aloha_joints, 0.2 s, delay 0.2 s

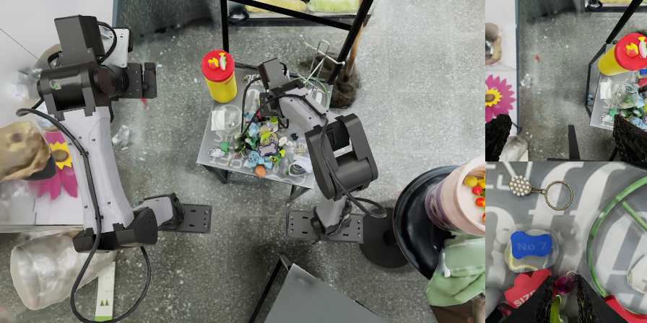R joints 26 106 61 -29 5 19, 342 -62 19, 28 3 -96, 10 -100 -1, 24. L joints 13 77 99 -84 5 10, 273 261 318, 46 2 -89, 3 -100 -1, 94. Camera -30 -17 982, 20 4 -98, 6 -100 -3
[0.227, 1.342, 1.724, -1.471, 0.089, 0.169, 1.00, 0.449, 1.853, 1.064, -0.513, 0.088, 0.334, 0.25]

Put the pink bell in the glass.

[0.227, 1.342, 1.724, -1.471, 0.089, 0.169, 1.00, 0.448, 1.857, 1.064, -0.511, 0.092, 0.349, 0.19]
